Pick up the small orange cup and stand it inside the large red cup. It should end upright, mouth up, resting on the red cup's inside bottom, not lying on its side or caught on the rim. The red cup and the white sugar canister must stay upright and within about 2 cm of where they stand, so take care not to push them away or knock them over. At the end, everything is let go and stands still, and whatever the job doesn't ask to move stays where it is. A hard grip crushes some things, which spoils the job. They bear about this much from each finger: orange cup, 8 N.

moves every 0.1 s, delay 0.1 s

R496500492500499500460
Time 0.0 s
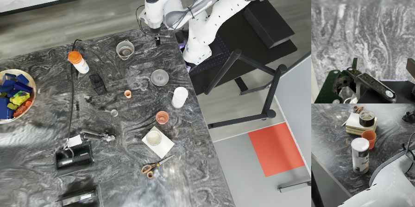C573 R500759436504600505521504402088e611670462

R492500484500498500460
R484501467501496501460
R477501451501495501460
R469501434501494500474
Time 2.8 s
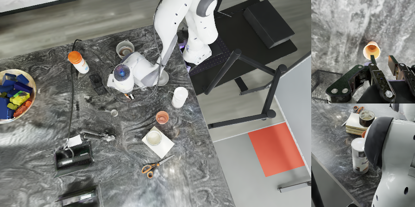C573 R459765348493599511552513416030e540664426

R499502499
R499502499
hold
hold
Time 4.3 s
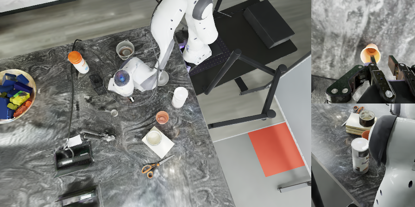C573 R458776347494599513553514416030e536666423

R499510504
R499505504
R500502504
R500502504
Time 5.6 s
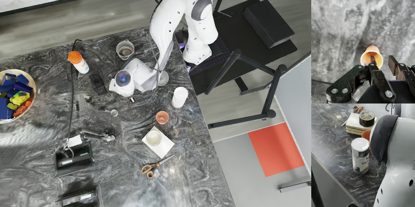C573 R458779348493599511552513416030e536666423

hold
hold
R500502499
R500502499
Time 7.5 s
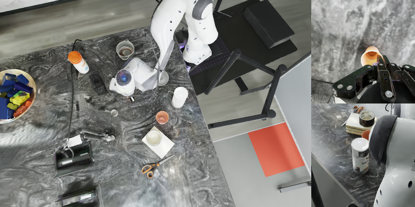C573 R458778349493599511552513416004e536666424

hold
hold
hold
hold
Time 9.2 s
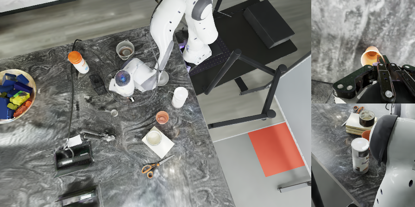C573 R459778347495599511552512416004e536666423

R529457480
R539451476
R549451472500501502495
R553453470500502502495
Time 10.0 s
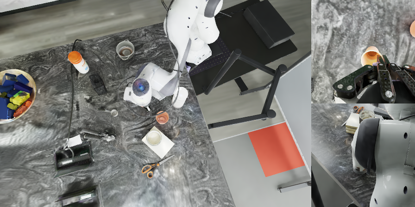C573 R487760326497600509556509418004e546663422

R552475468500504503495
R551478468500504502495
R544483471500504502495
R536488473500504502495
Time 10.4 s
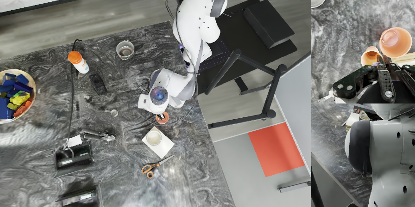C573 R505754316496600508556509418004e549663419

R523494479500504502495
R513498484500504502495
R503499491500504502495
R497498496500504502495
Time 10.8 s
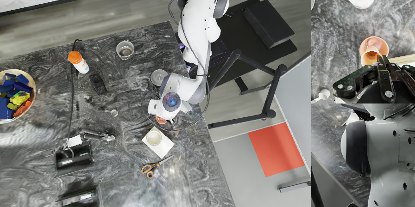C573 R513754310497600508556508418004e550664418

R494496498500504503495
R494495499500504503495
R494494499500504503495
R494494499500504503495
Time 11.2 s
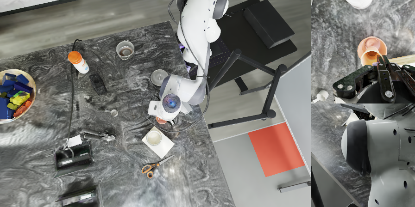C573 R513754310498600508556508417004e549664417

R494495500500503503495
R495497501500502503495
R496499502
R497500502
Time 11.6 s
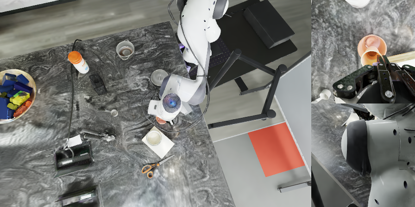C573 R512753309496600508553509416004e549664417

R498500502
R499500502
hold
hold
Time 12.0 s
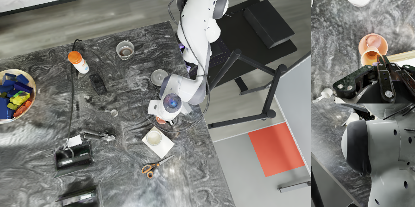C573 R512753309495600508553509416004e549664417

hold
R500506503
R500512504
R500521504
R499529503
R499537501
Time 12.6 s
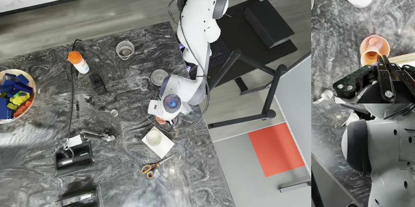C573 R512756311495599509553510416004e549664417

R499543500
R499543499
R499541499
R498535498
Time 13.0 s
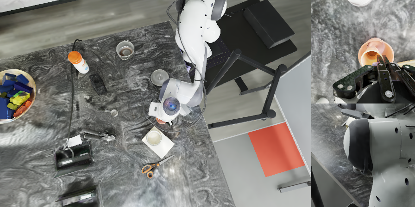C573 R512767311495599509553510416004e547665415

R498529498
R497521499
R498515499
R498509499
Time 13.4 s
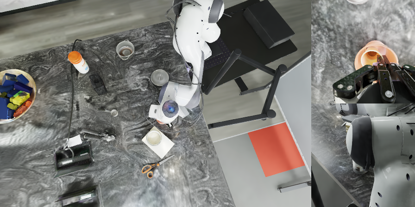C573 R512775311496599509553510416004e545667413

R498506499
R498504499
R498504499
R498504499
R498504499
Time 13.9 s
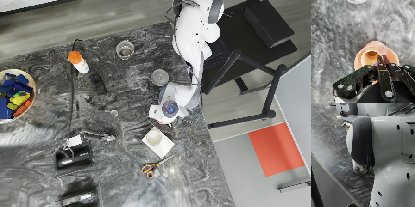C573 R512776311496600509553510416004e545667413

R499503500
R500502500
hold
hold
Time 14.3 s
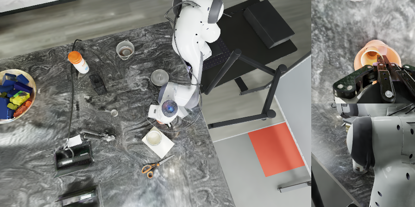C573 R511777311495600508553509416004e545667413

hold
hold
R499498501
R499498501
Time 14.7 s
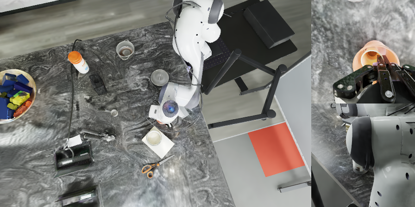C573 R511777311495600508553509416004e545667413

R499498501
R500498501
R500498501
R500498501500500500514
R500498501500500500505
R500498501500500500505
R500499501501500500494
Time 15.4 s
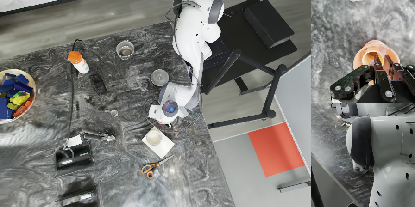C573 R511777311495600508553509416009e545667413

hold
hold
hold
hold
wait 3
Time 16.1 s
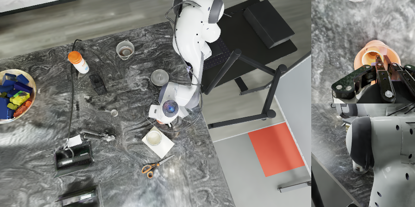C573 R511777311495600508553510416009e545667413

R500499499
R500499498
R500497498
R500494497
R500489497
R501485497
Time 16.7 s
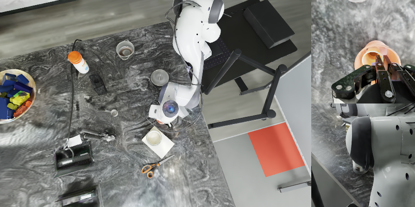C573 R511776311495599509553510416009e545667413

R501475498
R502467499
R502458499
R504454499
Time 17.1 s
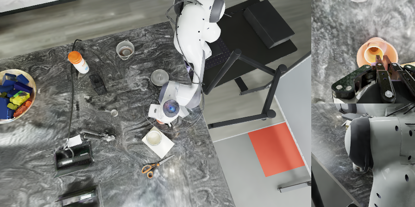C573 R510768311493599510552512416009e547666414

R505456499498499497540
R507461498498499496540
R507473498498498496539
R507482498499498495526
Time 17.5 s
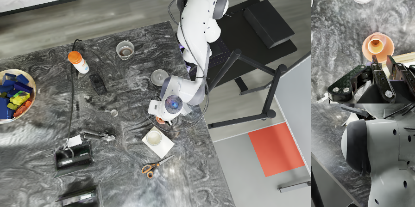C573 R510755311491599509550513415035e549664417

R508492497499497495514
R508498497499497494500
R508500496499497495500
R507501497499497495500
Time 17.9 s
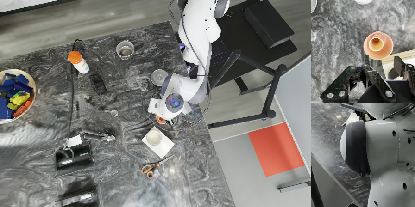C573 R510753311491599510550513415049e550664418

R507501496499497495500
R507501496499497495500
R505500497499498495500
R503500497499499497500
hold
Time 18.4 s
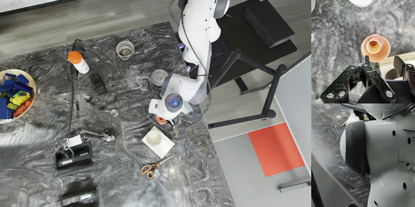C573 R512753311494599509553510416049e550664418

R498501499
R498502500
R499502499
R500502499
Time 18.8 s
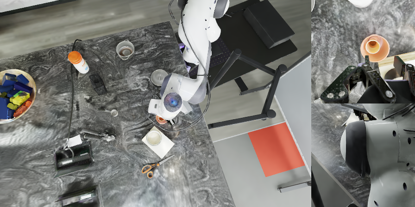C573 R511753311495600508553510416049e550664418

R500502498
R501502498
R500502499
hold
hold
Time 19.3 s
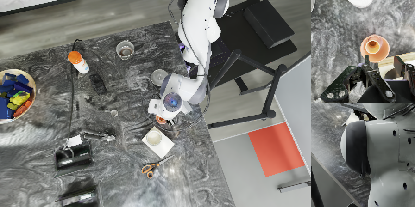C573 R512753311495600508553510416049e550664418

hold
hold
hold
hold
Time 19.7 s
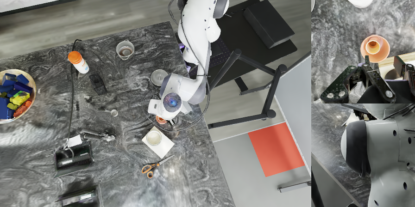C573 R512753311495600509553510416049e550664417

hold
hold
hold
hold
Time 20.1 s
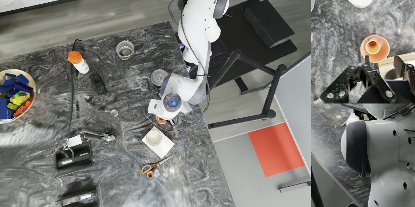C573 R512753311495600508553510416049e550664417

hold
hold
hold
hold
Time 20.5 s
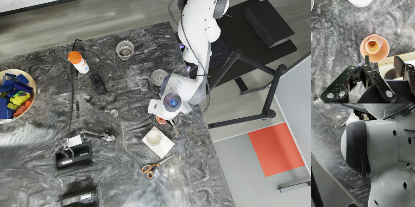C573 R512753310495600508553510416049e550664417

done
